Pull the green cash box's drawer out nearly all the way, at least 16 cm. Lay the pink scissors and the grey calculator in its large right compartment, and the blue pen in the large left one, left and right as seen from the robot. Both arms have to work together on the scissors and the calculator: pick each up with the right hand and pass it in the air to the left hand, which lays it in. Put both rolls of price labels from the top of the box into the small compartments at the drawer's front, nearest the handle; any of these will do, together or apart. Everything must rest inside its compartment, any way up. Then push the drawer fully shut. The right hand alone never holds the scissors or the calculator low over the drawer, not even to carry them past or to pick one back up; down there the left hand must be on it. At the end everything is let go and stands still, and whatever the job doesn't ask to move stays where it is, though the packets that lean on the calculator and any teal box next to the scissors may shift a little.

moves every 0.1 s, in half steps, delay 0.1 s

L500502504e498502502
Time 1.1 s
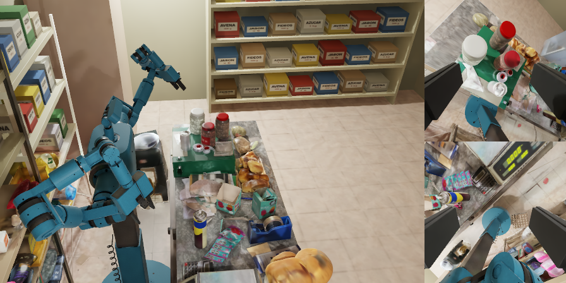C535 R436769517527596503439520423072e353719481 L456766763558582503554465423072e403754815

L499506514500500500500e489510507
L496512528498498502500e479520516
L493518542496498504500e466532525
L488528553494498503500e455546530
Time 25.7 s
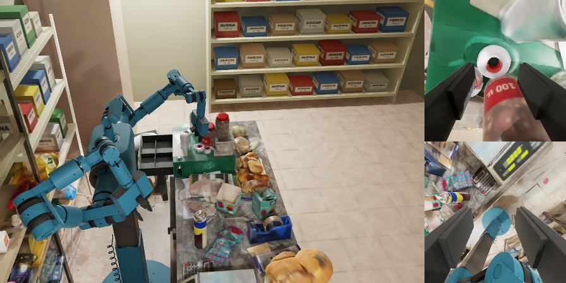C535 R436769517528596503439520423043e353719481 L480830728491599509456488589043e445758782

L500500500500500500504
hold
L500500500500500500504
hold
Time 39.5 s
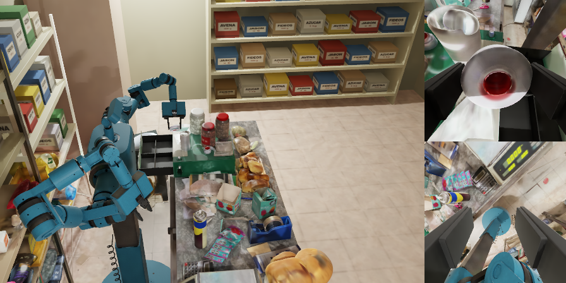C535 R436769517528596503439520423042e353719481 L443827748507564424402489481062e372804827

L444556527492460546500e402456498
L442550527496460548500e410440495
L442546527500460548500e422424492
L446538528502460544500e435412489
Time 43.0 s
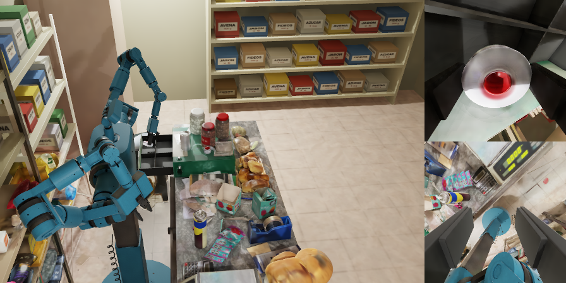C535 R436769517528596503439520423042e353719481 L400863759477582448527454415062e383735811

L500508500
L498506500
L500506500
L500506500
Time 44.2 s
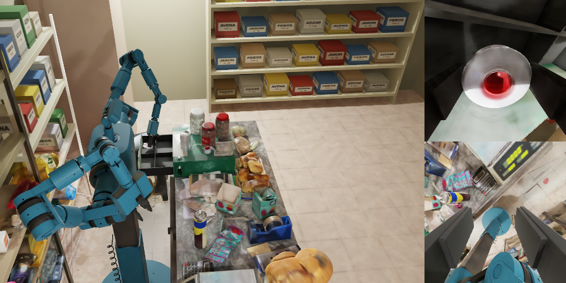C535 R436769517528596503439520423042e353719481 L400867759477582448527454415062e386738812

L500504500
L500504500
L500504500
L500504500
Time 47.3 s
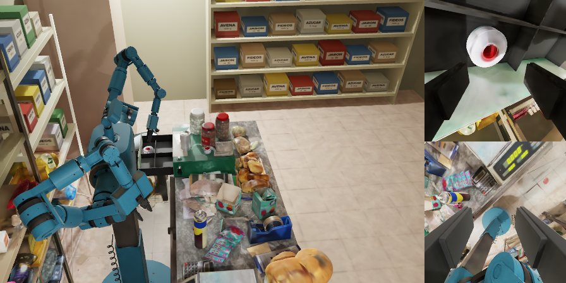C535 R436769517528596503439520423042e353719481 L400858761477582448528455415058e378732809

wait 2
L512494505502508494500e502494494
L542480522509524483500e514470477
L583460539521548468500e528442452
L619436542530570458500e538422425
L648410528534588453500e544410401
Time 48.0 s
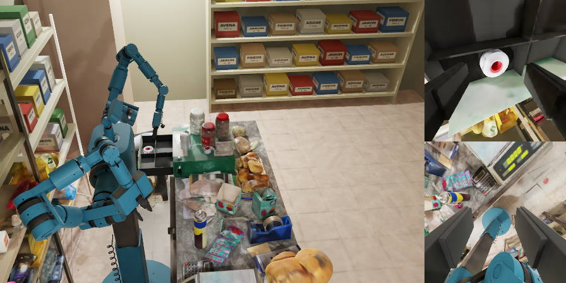C535 R436769517528596503439520423042e353719481 L413851767481591463496462408058e381724802

L669390500538604451500e546408379
L674378458542614455500e545414365
L666376415543618461500e542426357
L646386380543614469500e536440356
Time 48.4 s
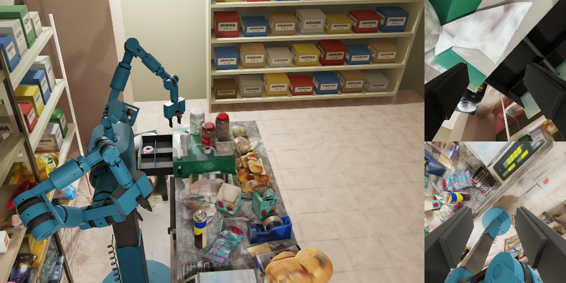C535 R436769517528596503439520423042e353719481 L448828763500600500422501438058e390706777

L616404359538604477500e529456366
L582428358531590485500e520470385
L554450380525568488500e513482411
L528474426515538493500e506492446
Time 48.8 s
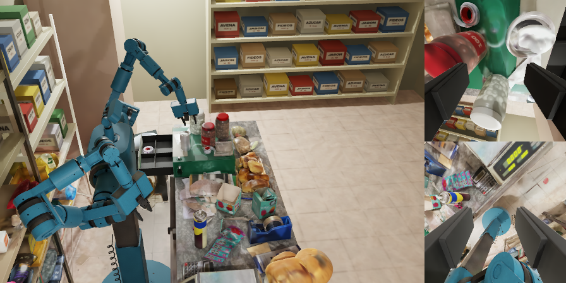C535 R436769517528596503439520423042e353719481 L470809735524596517403523509058e395698752

L508492471506514499500e504498480
L500498494
L500500500
hold
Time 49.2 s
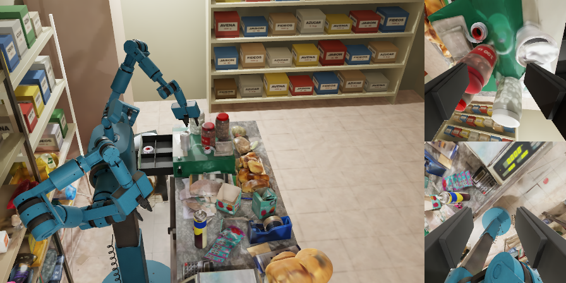C535 R436769517528596503439520423042e353719481 L472807728528594519405523521058e397697746

hold
L514512497502504500500e517504493
L545542492510518503500e562518477
L572580480517532507500e610536459
L581608467519538510500e631554449
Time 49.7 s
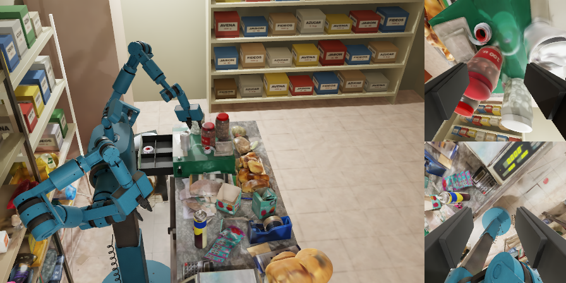C535 R436769517528596503439520423042e353719481 L479813727529594521407521531058e405699743

L565610461515538511500e618560454
L537578469509528509500e577544470
L513534487504510502500e529518488
L502506498
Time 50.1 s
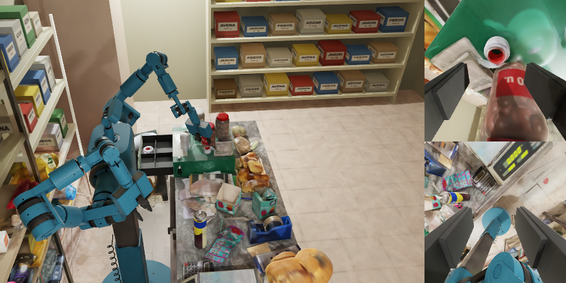C535 R436769517528596503439520423042e353719481 L491831720528593523416512553058e425709735

hold
hold
hold
L502512502506500500500
L504524502512500501500
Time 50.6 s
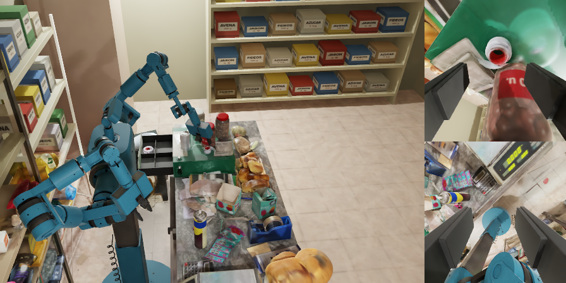C535 R436769517528596503439520423042e353719481 L491832720528593524416512554058e426710734

L504528502514500499500
L504526502514500499500
L502518502510500499500
L502518502510500499500
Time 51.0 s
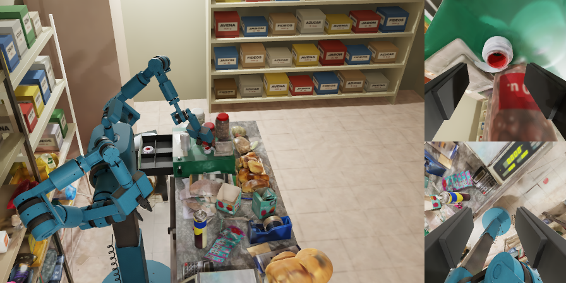C535 R436769517528596503439520423042e353719481 L492837721529590533416507554058e429712724

L502518502510500501500
L502518500510500501500
L502516500510500499500
L502514500508500499500
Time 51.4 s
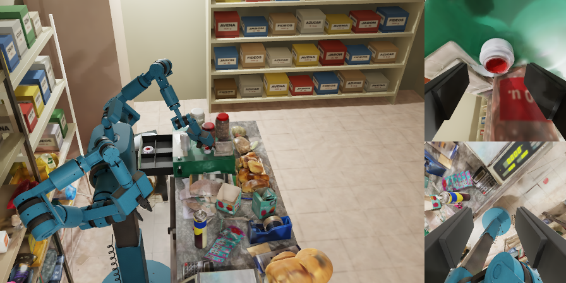C535 R436769517528596503439520423042e353719481 L492840721529587539416504554058e431715718

L502514502508500501500e517516491
L502512502506500500500e518516500
L500512498
L500510500
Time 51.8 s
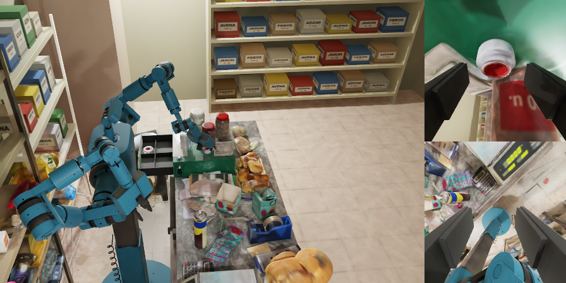C535 R436769517528596503439520423042e353719481 L493843722529585544416501554058e434718714

L502508502
L502508502
L502508502e513508511
L502506502e515508515
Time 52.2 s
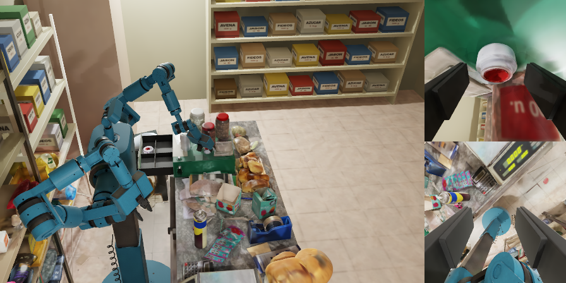C535 R436769517528596503439520423042e353719481 L493844722529585544416501554058e435719714

L500506502
L500506500
L500506500
L500504502
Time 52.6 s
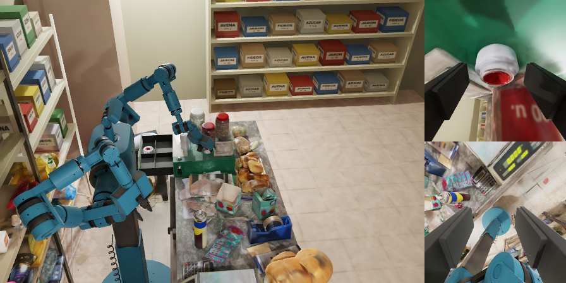C535 R436769517528596503439520423042e353719481 L493846722529585544416501554058e436720716

L502504502
L502504502e511508511
L500506500e511508511
L500506500
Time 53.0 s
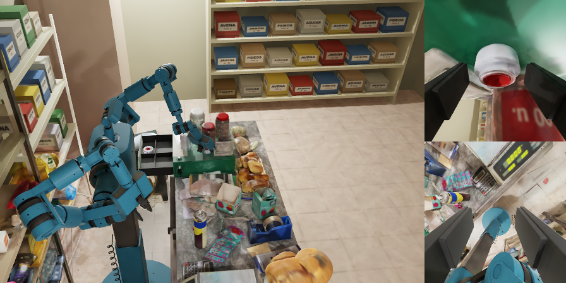C535 R436769517528596503439520423042e353719481 L494847723529585544416501554058e437721716

L500504502
L500504502
L500506502
L502504500
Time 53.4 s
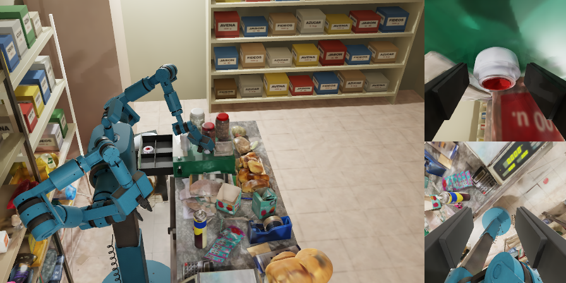C535 R436769517528596503439520423042e353719481 L493847723529585544416501554058e438721717

hold
hold
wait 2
L500500500502500500494
L500500500502500500494
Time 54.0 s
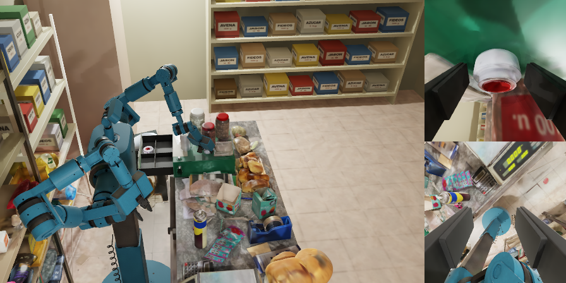C535 R436769517528596503439520423042e353719481 L494848723529585544416501554057e438722717

L500500500500500500489
L500500502500500500489
L500500500500500500489
L500500500500500500489
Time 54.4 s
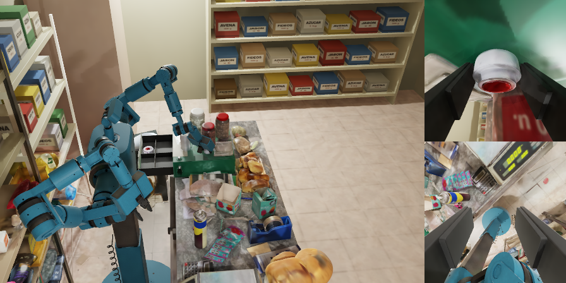C535 R436769517528596503439520423042e353719481 L494848723529585544416501554046e439722716

L500500500500500500489
L500500500500500500494
L500500500500500500494
L500500500500500500494
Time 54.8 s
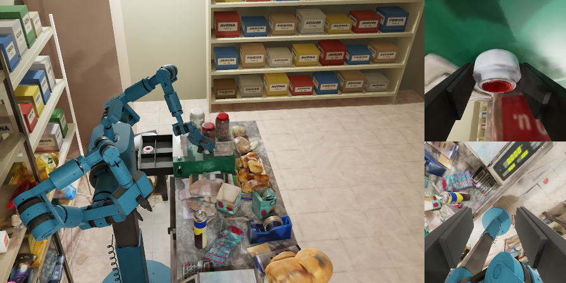C535 R436769517528596503439520423042e353719481 L494848723529585544416501554045e439722716

L500500500500500500504
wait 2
L499466492e484482505
L488400479e450448520
L484386473e442442525
L491442483e469472513
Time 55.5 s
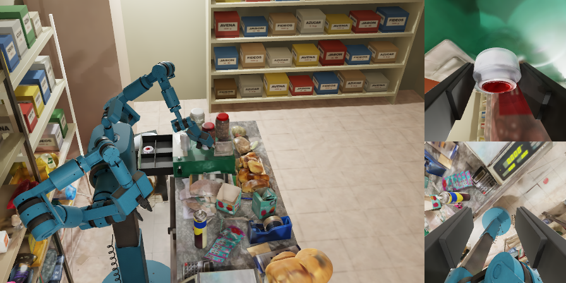C535 R436769517528596503439520423042e353719481 L491836720529585545416500554045e434717719

L498488496
hold
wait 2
L494502498500496500500e498500496
L475508490496490500500e495498494
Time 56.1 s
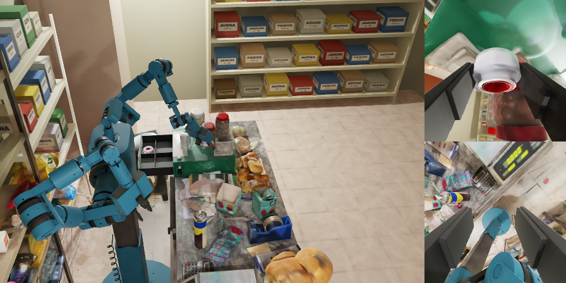C535 R436769517528596503439520423042e353719481 L491831719529585545416501554045e430713720

L450514480490480499500e491492493
L426518474488472499500e485490491
L410520470488466501500e483488489
L396520471488460501500e481488488
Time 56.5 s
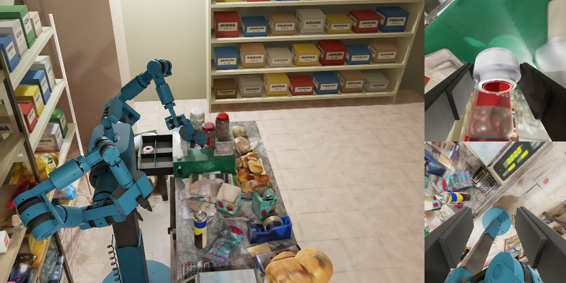C535 R436769517528596503439520423042e353719481 L478835715521588543407504537045e428712718

L388518473488456499500e477486488
L388514477492458501500e477486486
L391510483496460502500e479488486
L399508488498462500500e481490488
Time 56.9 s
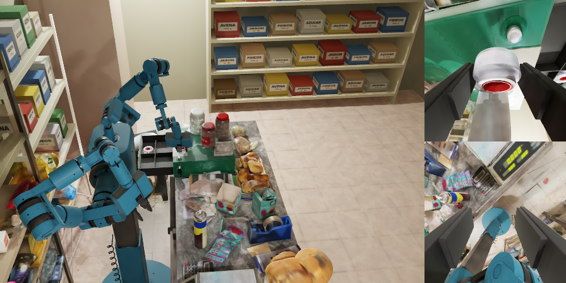C535 R436769517528596503439520423042e353719481 L454839709507591541400506505045e424710715

L414506495500468502500e483490491
L436502497500476502500e487494491
L464500499500486500500e490496495
L486500499e496498498
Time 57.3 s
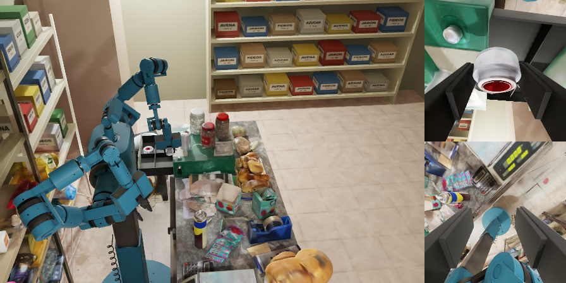C535 R436769517528596503439520423042e353719481 L439840708498591541401505484045e421708714

hold
hold
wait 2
L496504504500494500500e502502498
L483514513502480500500e512508499
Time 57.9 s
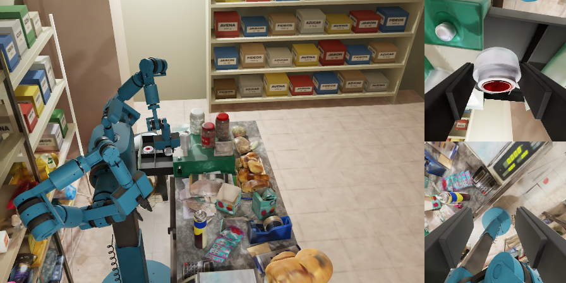C535 R436769517528596503439520423042e353719481 L437840708497591541402505481045e421708713

L468528523504460502500e524516500
L451538532506444502500e536524501
L441542537510430503500e542530503
L431544538516422503500e548536502
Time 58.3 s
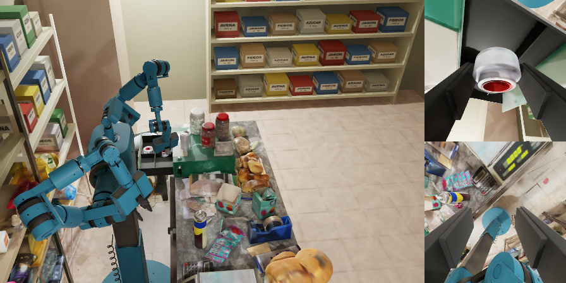C535 R436769517528596503439520423042e353719481 L431845712485590541411506455045e424711713

L427544538520418502500e550540502
L427538536524420502500e548542502
L431532532528424502500e546542502
L438528527530430500500e542542501
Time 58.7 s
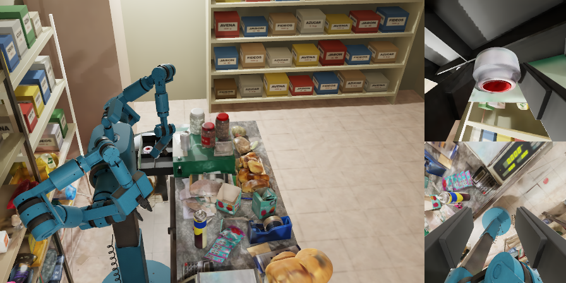C535 R436769517528596503439520423042e353719481 L416854720461584536453515413045e434718714

L448520520526444500500e532534503
L461514515520460502500e524526502
L477508510512476501500e516518501
L492504503504492500500e506506500
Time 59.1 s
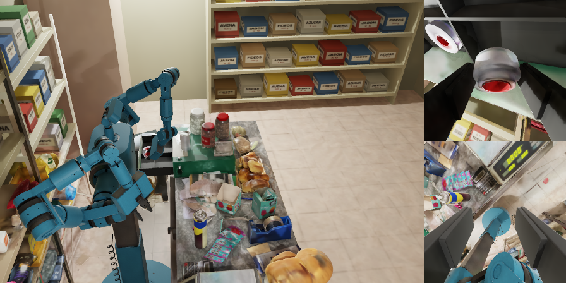C535 R436769517528596503439520423042e353719481 L404858725445577531495534406045e442726714

hold
hold
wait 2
L500522502e515520491
L496564502e540560473
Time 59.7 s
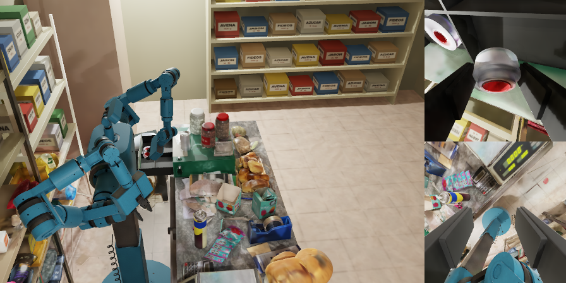C535 R436769517528596503439520423042e353719481 L404859725444577530497535406045e442726714

L492570503e543568469
L492534503e521536484
L498506502
hold
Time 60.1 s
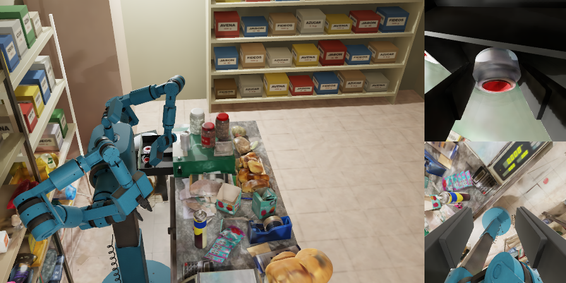C535 R436769517528596503439520423042e353719481 L402870725444577530497535406045e449737710

hold
hold
L500500500500500500514
L500500500500500500513
L500500500500500500506
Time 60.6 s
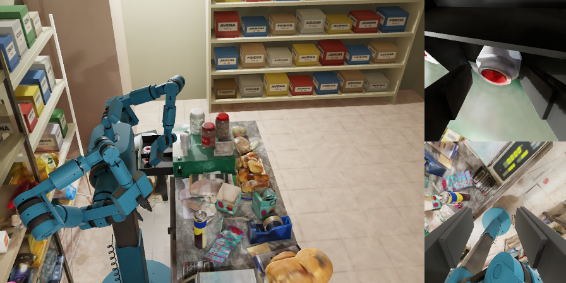C535 R436769517528596503439520423042e353719481 L402870725444577530497535406055e449737710

hold
hold
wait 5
L500478500e489480509
L500436500e464440525
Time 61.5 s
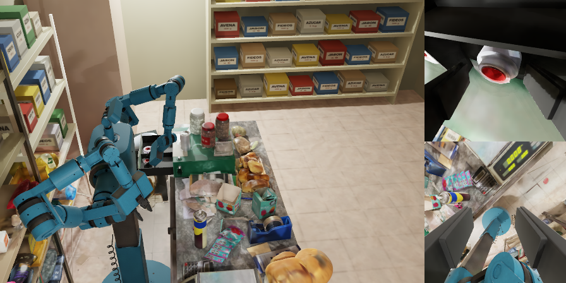C535 R436769517528596503439520423042e353719481 L402870725444577530497535406058e449737710

L500430498e455434528
L502466498e477466514
L502494498
hold
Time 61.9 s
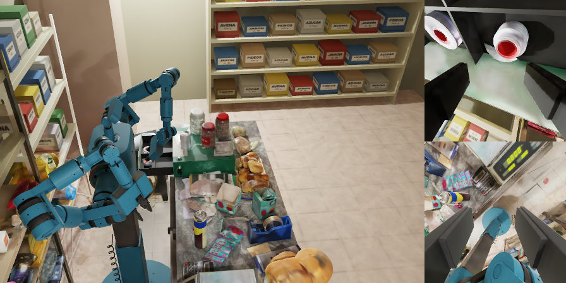C535 R436769517528596503439520423042e353719481 L403859726444577531498536407058e442726714

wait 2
L500500500500500500494
L500500500500500500494
L500500500500500500489
L500500500500500500489
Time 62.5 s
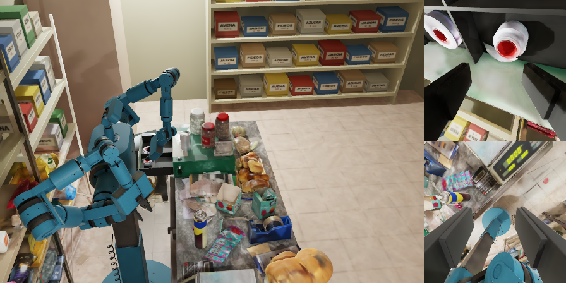C535 R436769517528596503439520423042e353719481 L403859726444577531498535407051e442726714

L500500500500500500489
L500500500500500500489
L500500500500500500489
L500500500500500500489
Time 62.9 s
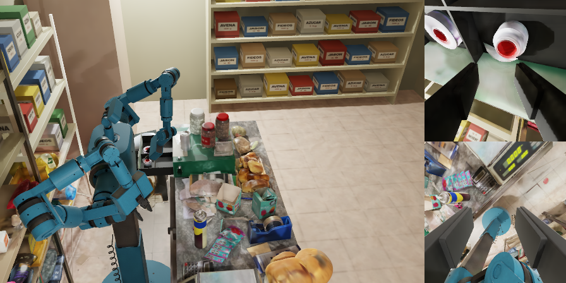C535 R436769517528596503439520423042e353719481 L403859726444577531498535407035e442726714

L500500500500500500493
hold
hold
hold
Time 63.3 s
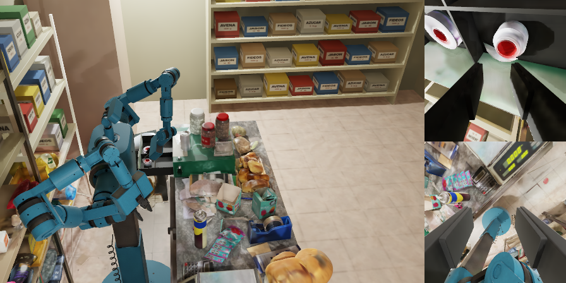C535 R436769517528596503439520423042e353719481 L403859726444577531498535407028e442726714

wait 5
L504498502e498496504
L517490507500498496500e491486517
L535480515499496490500e479470534
L552470524497496484500e466454551
L565458534498494480500e450444566
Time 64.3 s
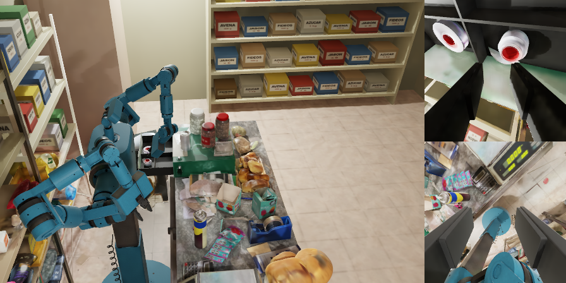C535 R436769517528596503439520423042e353719481 L407856728447580529500535406028e439722720

L575444542496492476500e435436581
L580432551494492471500e414432595
L581418561495492467500e395432608
L577406569493492463500e372440618
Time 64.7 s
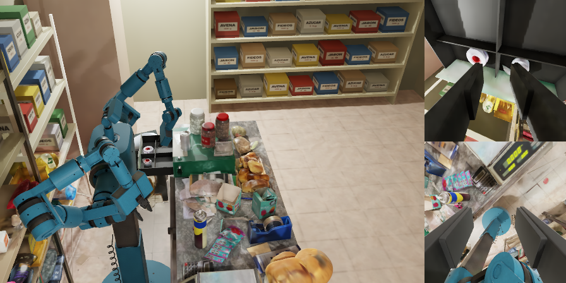C535 R436769517528596503439520423042e353719481 L423843738462589525511531406028e423709737

L570396578493490459500e351452626
L559390587492490457500e335472631
L547386592490492455500e320498636
L532388595492490455500e318528633
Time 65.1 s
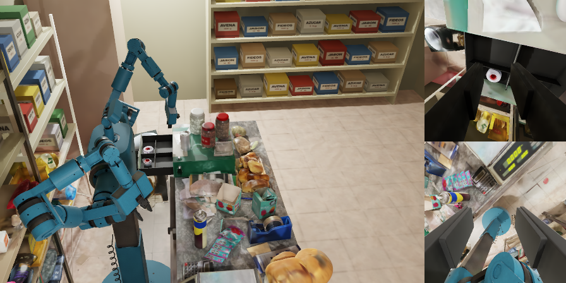C535 R436769517528596503439520423042e353719481 L437821755488598518525521405028e392702764

L520392600490490451500e314560635
L505402603488492451500e316592631
L496412602486492451500e333626625
L492426600486492451500e356654616
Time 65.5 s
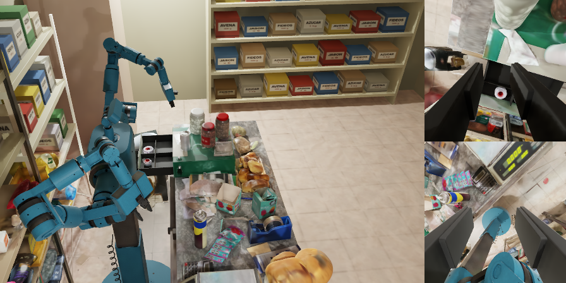C535 R436769517528596503439520423042e353719481 L440798778522597512535504406028e355716792

L490442594484494451500e387678607
L491458586484496452500e422696596
L498470576484496454500e461702583
L509480565484498456500e498700570
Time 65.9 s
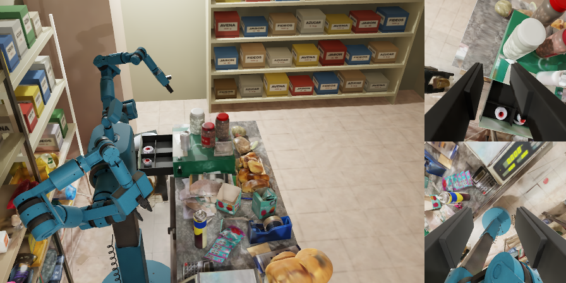C535 R436769517528596503439520423042e353719481 L438788796550587505537484408028e333748812

L520486554483500458500e531694557
L529490539485502463500e561674541
L540490527485504465500e586660531
L545496518484506471500e599636516
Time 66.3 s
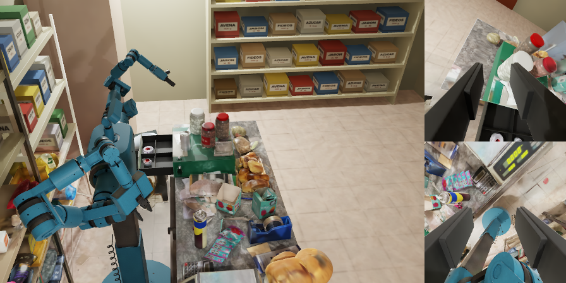C535 R436769517528596503439520423042e353719481 L442784809575566496529462412027e341792825

L551478510487506469500e614612507
L552476500488508471500e618590500
L549480492492508479500e611564495
L547476488494508481500e605546491
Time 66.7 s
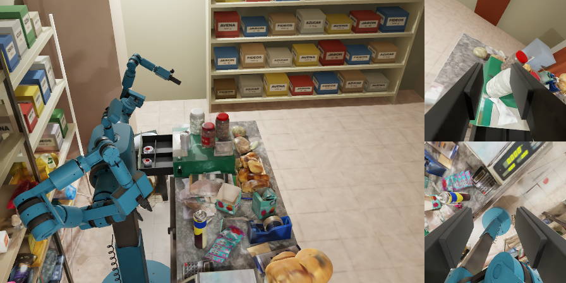C535 R436769517528596503439520423042e353719481 L451782811585551488518451415027e360813827

L541476485493508483500e591532488
L533478487495506488500e571520488
L525484488497504492500e555512491
L513490493e531506495
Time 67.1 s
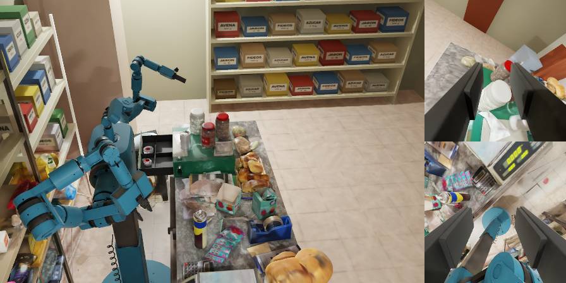C535 R436769517528596503439520423042e353719481 L460777809590539482507445416027e380821825

L504496496e510502497
hold
hold
hold
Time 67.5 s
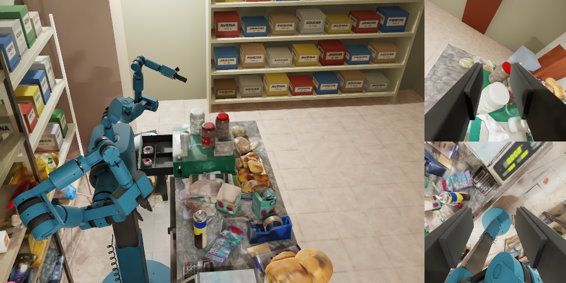C535 R436769517528596503439520423042e353719481 L461776808591538481505445416027e384822824

hold
L505492506496498496500e510504497
L516468523487496487500e535510491
L529440543476496476500e568512484
L541420560462494469500e601510472
L554412573451496464500e630502459
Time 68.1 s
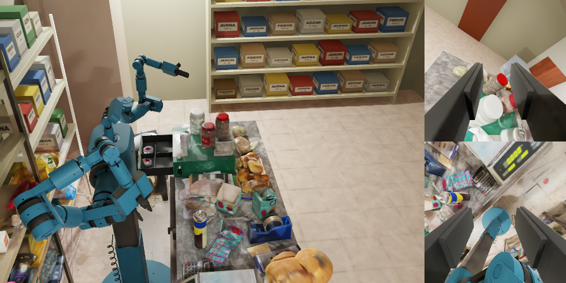C535 R436769517528596503439520423042e353719481 L464770813594528480502437422027e391823822

L572414574441502463500e651488442
L595424560434510468500e665466425
L624432530432520474500e668440410
L650434486435530483500e659418395
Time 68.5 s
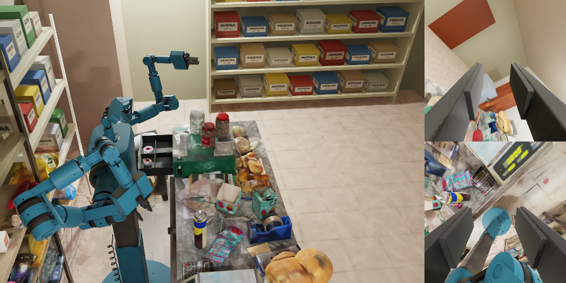C535 R436769517528596503439520423042e353719481 L483751830596491475481410461027e425818808

L677430426443540491500e651392378
L682420365454550498500e630374366
L673406308465556505500e602364362
L644398263481558508500e574364362
